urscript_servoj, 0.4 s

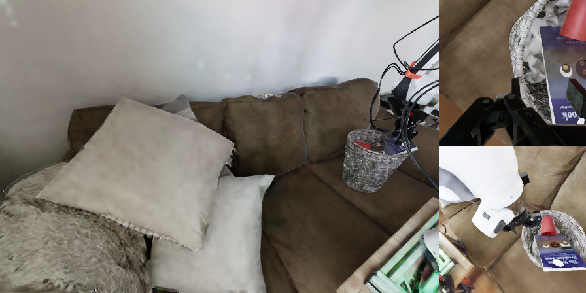R joints -22 17 -24 -139 25 164 68, 346 -402 369, 13 -13 -98, 67 -72 18, 52. Camera 69 722 832, 69 -45 -56, -51 -86 6
servoj([-0.3830, 0.2897, -0.4162, -2.4344, 0.4373, 2.8588, 1.1954])
rq_move(105)

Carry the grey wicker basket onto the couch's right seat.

halt
